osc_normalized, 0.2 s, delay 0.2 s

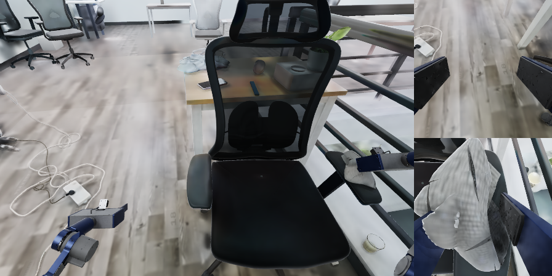R 589 -547 683, 59 2 -81, 4 -100 1, 44. L 570 386 463, 73 1 -68, 2 -100 1, 86. Base. Camera 112 -2 1210, 78 0 -63, 0 -100 0

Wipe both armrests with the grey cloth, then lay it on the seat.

[-0.079, -0.005, 0.000, 0.000, 0.000, 0.000, 1.00, 0.000, 0.000, 0.000, 0.000, 0.000, 0.000, -1.00, 0.000, 0.000, 0.002]
